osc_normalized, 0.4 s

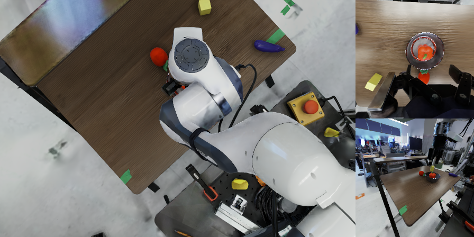R 566 -6 130, 3 1 -100, -8 100 1, 82. Camera 457 107 1414, 3 -2 -100, -65 -76 0

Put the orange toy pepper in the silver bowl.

[-0.002, -0.001, -0.009, -0.006, 0.001, 0.007, -0.99]
